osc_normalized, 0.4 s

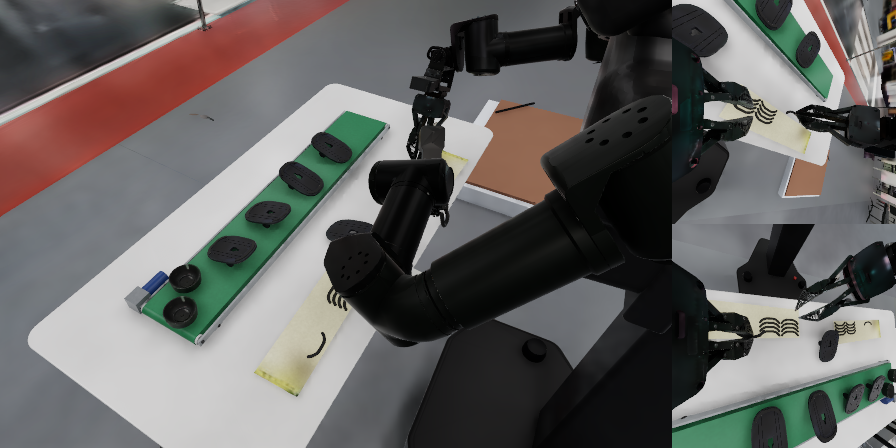R 371 -283 74, -1 47 -88, 100 -8 -5, 4. L 320 -151 70, 29 -63 -73, -91 -41 -1, 19. Camera 113 645 799, 33 -62 -72, -88 -47 0

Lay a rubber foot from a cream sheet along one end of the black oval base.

[0.086, 0.161, -0.007, -0.006, 0.022, 0.011, 0.99, 0.012, 0.292, -0.007, 0.034, 0.001, -0.048, 0.60]
